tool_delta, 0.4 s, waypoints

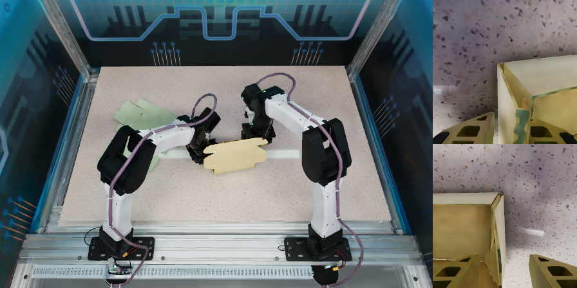R 131 883 511, -8 100 -5, 98 9 16, 38. L -22 931 475, 28 96 4, 94 -28 18, 17. Camera 946, 0 86 50, 100 0 0

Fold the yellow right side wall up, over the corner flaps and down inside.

R491508502494496501499 L513526487485506503500
